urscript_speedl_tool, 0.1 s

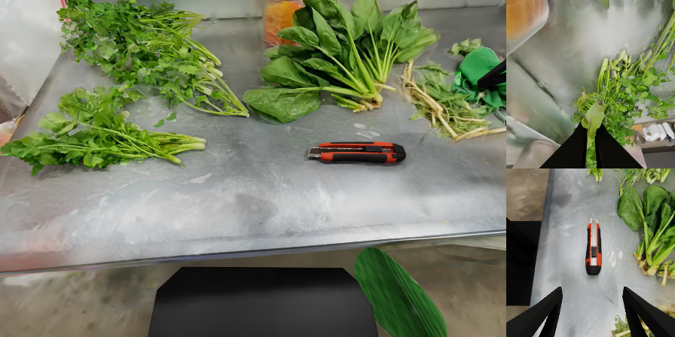R 295 188 205, -75 67 0, 1 0 100, 62. L -45 144 474, -29 95 10, -29 1 -96, 7. Base. Camera 318, 0 86 50, 100 0 0

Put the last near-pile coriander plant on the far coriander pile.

speedl(in_tool([0.000, 0.000, 0.000, 0.00, 0.00, 0.00]), a=5) # right
rq_move(97) # right
speedl(in_tool([0.081, -0.022, 0.048, 0.06, 0.28, -0.04]), a=5) # left
rq_move(241) # left
set_base([0.000, 0.000, 0.00])
